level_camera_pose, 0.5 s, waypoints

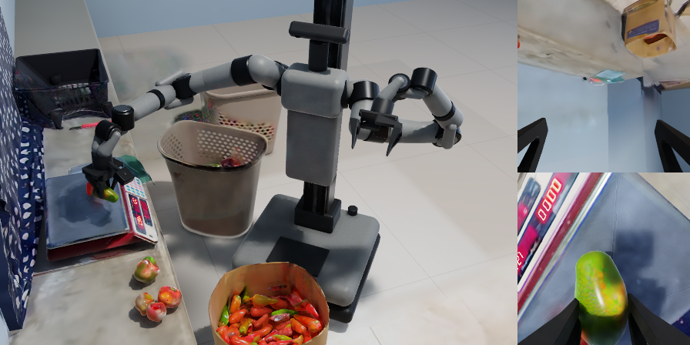R -453 956 1297, -7 100 -6, -58 -9 -81, 35. L 294 759 1223, -31 64 -70, 91 -1 -42, 89. Base. Camera 1594, 0 56 83, 100 0 0
R387739574493600494442491419035 L574690556469564430591499458089 B500500500

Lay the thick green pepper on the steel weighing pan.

R381748573495600493442492419032 B500500499
